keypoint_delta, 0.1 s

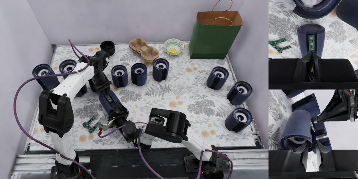R -115 870 466, -57 -2 82, 33 -92 20, 18. L -165 836 517, -1 98 19, 84 -9 54, 0. Camera 952, -2 84 54, 100 3 0

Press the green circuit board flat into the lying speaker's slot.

R500500500506484504494517497 L502522506495504488495502488
